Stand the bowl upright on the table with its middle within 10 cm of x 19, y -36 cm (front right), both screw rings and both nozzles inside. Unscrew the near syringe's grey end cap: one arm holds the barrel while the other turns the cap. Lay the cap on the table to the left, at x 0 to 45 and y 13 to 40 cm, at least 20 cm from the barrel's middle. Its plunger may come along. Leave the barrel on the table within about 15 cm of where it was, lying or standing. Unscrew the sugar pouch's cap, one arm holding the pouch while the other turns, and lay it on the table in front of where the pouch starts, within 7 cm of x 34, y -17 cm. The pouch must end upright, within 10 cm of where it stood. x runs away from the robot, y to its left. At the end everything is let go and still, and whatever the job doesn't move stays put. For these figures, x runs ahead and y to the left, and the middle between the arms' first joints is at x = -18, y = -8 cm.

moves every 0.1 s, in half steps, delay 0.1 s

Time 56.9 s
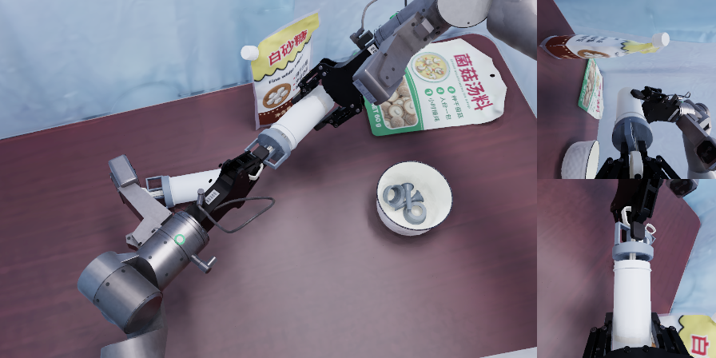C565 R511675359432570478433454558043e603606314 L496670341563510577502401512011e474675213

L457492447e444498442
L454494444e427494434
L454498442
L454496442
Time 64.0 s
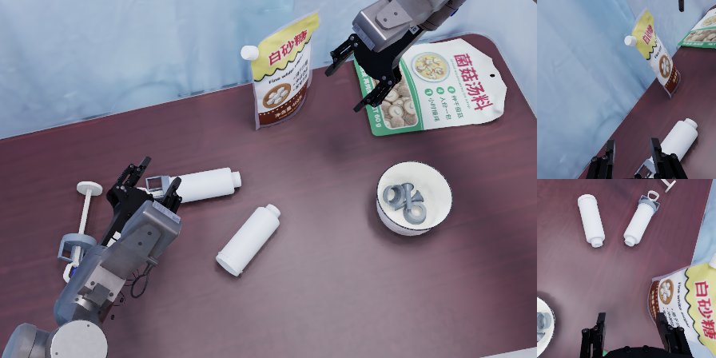C565 R527666367445582481441479578060e604595314 L463670335530527591574554460042e423656196

R537472562506514508500 L543480528506516520500
R520472564506514508500 L543480528506516520500
R511476566506514508500 L541482526504516519500
R501486541503508505500 L525486518502510511500
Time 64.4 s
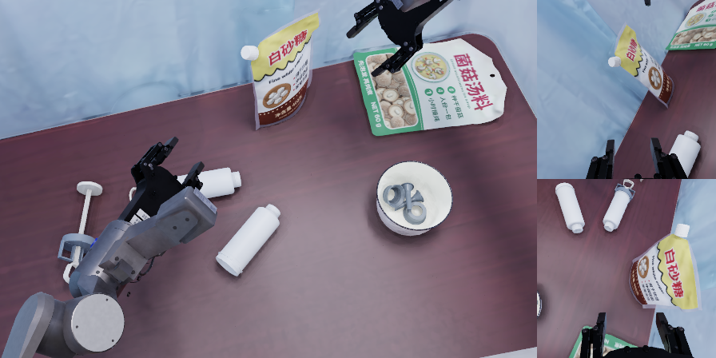C565 R532661378441580489449474582060e603595314 L470667340535529589562564454042e421656203

R490494533503508505500 L523488518502508509500
R482496535503508505500 L525492518504510511500
R481494537503508505500 L527488517504510511500
R488498524501504504500 L518490512503506507500
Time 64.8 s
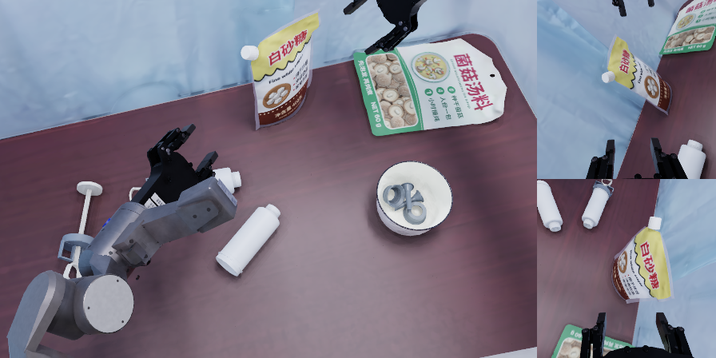C565 R530659385437578494455470584060e599597315 L475665343539531587554569451042e420656209

R488500518501504502500 L512492509501504504500
R486502517e476498505 L509498506501504504500
R484500515501502502500 L509496506
R491504514 L509496506501504504500
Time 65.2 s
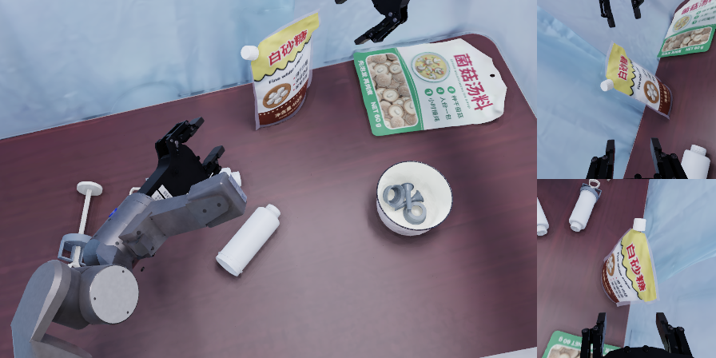C565 R526658389435576496458469585060e594598316 L477664344541531586550571451042e420656212

R491502512502504500500 L509496506
R489502510e489500502 L507498506501502504500
R490502508502502500500 L507498506
R493500511 L505498505500504502500
